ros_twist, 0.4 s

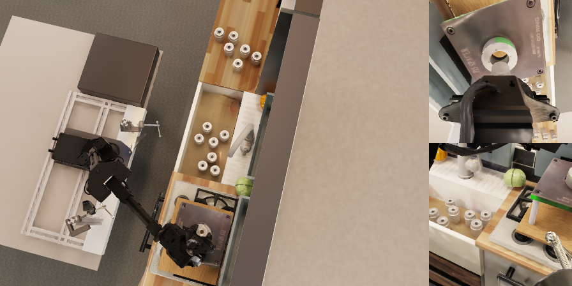R 368 -146 212, 9 33 -94, -95 31 2, 30. Camera 399 -114 1241, -5 20 -98, 97 24 0

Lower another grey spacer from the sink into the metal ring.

twist: {linear: {x: -0.011, y: -0.020, z: -0.001}, angular: {x: -0.01, y: 0.02, z: 0.03}}
gripper: {position: 0.000}
